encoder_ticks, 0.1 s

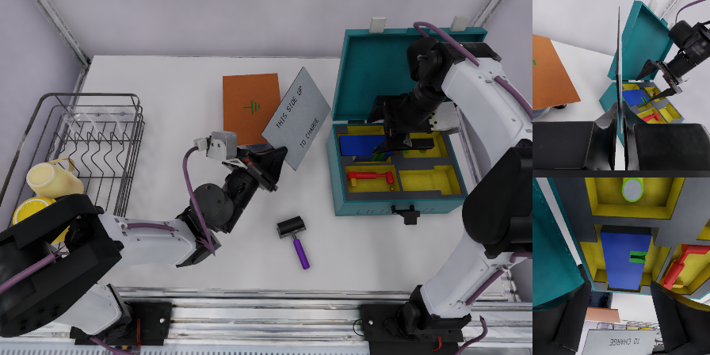R joints 1 112 98 -71 -1 89, 390 -252 130, 9 4 -100, -99 -4 -9, 77. L joints -52 98 32 76 -22 -31, 313 -25 193, 86 -50 14, -48 -67 56, 4. Camera -1 0 728, 43 0 -90, 1 -100 0
2062,3319,3163,1237,2031,3064,77,1452,3168,2411,2911,1798,1700,4

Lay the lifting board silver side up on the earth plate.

2066,3323,3151,1248,2050,3077,77,1447,3217,2432,3010,1628,1391,0
